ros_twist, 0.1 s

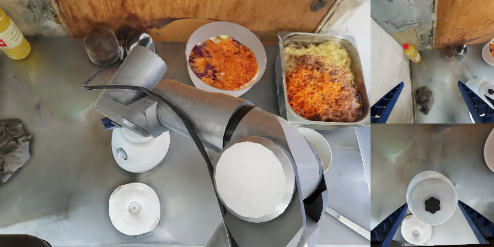R 416 -126 199, 20 8 -98, 33 -94 -1, 100. L 537 219 506, 57 -8 -82, -14 -99 0, 101. Camera 156 -211 873, 35 -5 -94, -1 -100 5

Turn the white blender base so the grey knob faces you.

right_twist: {linear: {x: 0.003, y: -0.003, z: -0.004}, angular: {x: 0.00, y: 0.00, z: 0.00}}
right_gripper: {position: 0.101}
left_twist: {linear: {x: 0.000, y: 0.000, z: 0.000}, angular: {x: 0.00, y: 0.00, z: 0.00}}
left_gripper: {position: 0.101}
